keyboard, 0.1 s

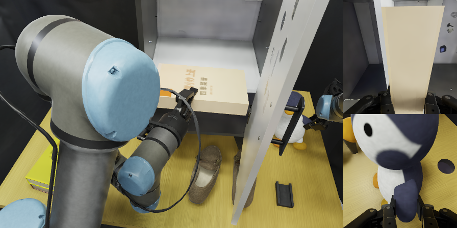R 540 823 746, -45 85 28, 54 1 84, 35. L 64 546 592, 43 4 90, 2 -100 4, 42. Camera 926, 1 72 69, 100 -1 0

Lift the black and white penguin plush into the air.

R> x35 L> d3 f3 w18 x38
